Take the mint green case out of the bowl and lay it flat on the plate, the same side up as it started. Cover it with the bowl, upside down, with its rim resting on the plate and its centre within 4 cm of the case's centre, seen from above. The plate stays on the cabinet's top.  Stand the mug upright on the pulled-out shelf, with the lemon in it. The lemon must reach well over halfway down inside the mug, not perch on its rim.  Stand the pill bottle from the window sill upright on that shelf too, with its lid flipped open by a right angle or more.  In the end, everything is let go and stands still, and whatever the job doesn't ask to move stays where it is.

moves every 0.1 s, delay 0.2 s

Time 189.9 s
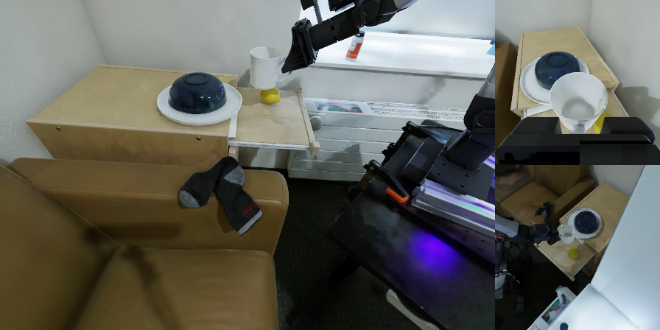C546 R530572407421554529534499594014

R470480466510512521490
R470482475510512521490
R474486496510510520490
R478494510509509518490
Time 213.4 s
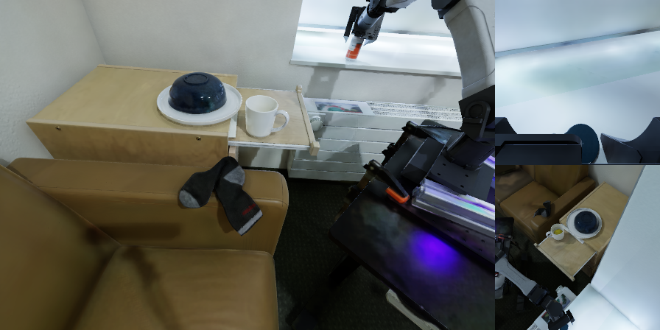C546 R618576503524554581596500471070

R502507495497500500460
R501506496497500500460
R501506496497500500460
R501506496497500500460
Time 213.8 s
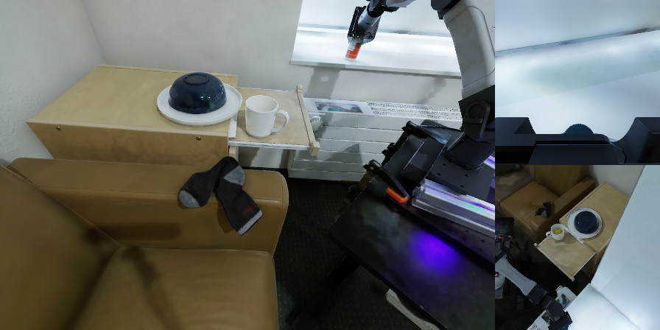C546 R618576503524555580596500471047

R499482495500500500490
R498458493502499500490
R488448483503493500490
R478439475506487500490
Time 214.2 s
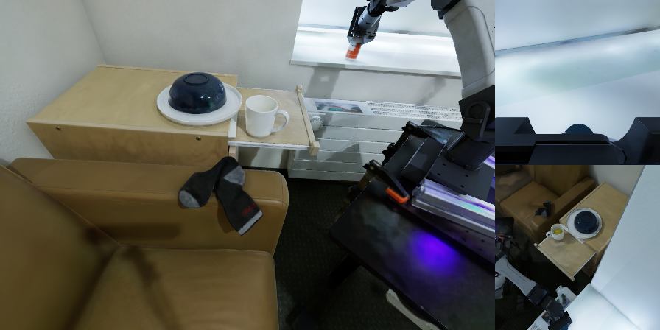C546 R618576503524555580596500471047

R461445462508476500490
R449453457510468500490
R438462455512462501490
R430468456513458502490
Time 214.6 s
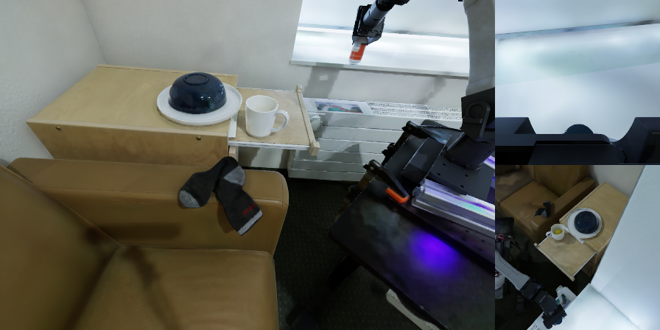C546 R616574489517563576598497481047

R429470457514457503490
R431468458514457503490
R433465458515457504490
R433466457516457505490
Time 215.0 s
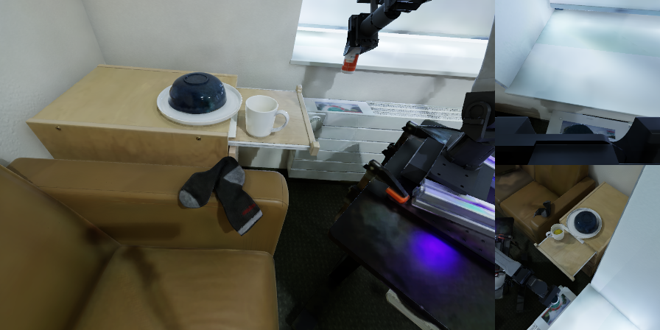C546 R599577467487567573599500517047

R433467455516457505490
R433471453515457505490
R433473452514457506490
R434474450514457506490
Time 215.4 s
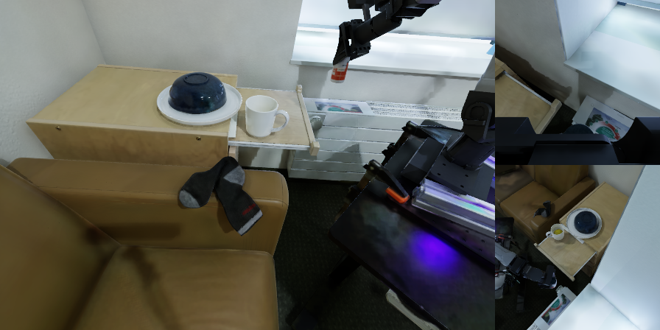C546 R583578448458567562584503553047

R435474452516458507490
R435474453517459508490
R437480457517466509490
R439484462518472510490
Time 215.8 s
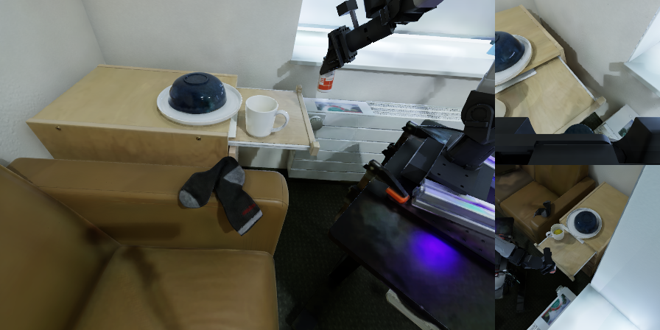C546 R565579430435564541557505582047

R446496464516481509490
R450504466514488509490
R460513473510494507490
R468520480507499506490
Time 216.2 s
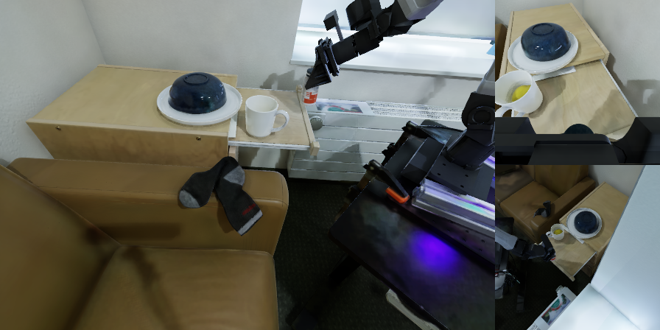C546 R550584413424560524532503595047

R480517494507502505490
R486510503507503505490
R489498511508503506490
R493501507506502504490
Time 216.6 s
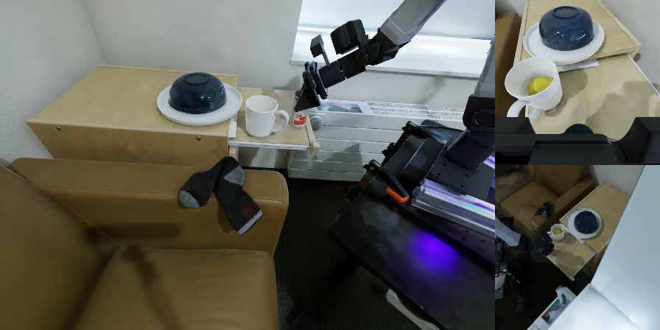C546 R543594402423561519527504596047

R497501504504502502490
R498500502503501501490
hold
hold
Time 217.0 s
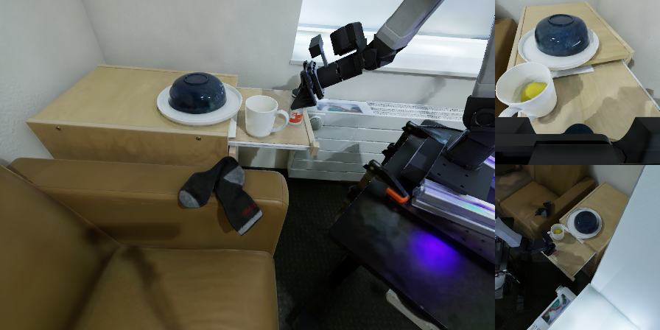C546 R541595404421557523528501596047

R499500500502501501525
R500501500502501501524
R500500500502501500524
R498497500502500501506
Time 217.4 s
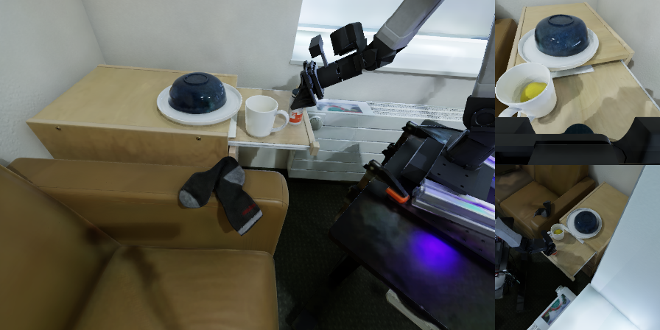C546 R541595404421557523529501596056

R494491504504500503500
R493490504503499503500
R495492503503499503500
R497493502
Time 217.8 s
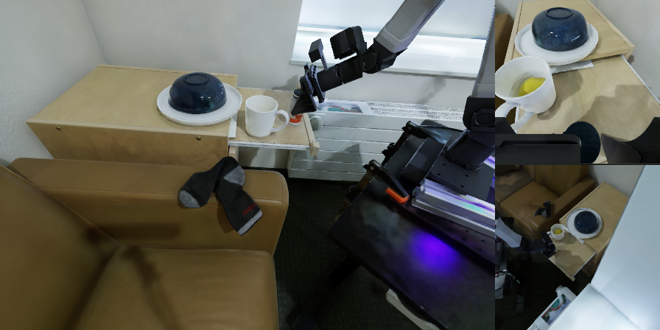C546 R542597404422558524530500595071

R499479501501500502500
R502466499500501501500
R504454498
R507452496499502500500
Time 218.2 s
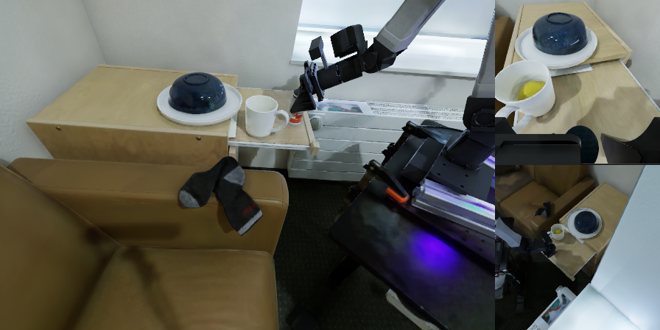C546 R541594405421557525530499595071

R509465494496508498500
R509476494493514496500
R508486494491522495500
R506491494491528496500
